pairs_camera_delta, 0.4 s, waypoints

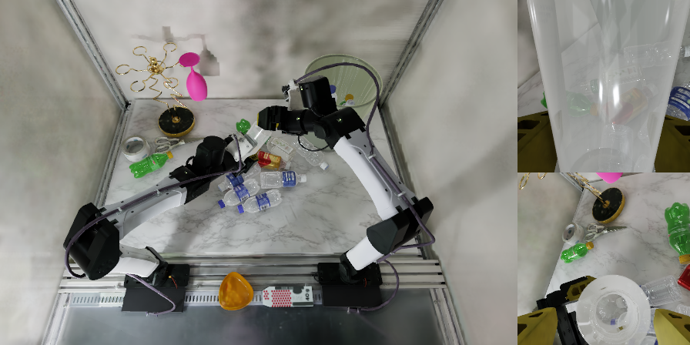R 28 -142 798, -68 -10 72, 73 0 69, 62. L -34 -75 884, 59 -42 70, 66 74 -12, 57. Camera 965, 1 -50 -87

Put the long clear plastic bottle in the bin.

R: position x=+1 y=-3 z=+8 rotation rx=+0.0 ry=+0.8 rz=+0.4 grip=-1 | L: grip=-10
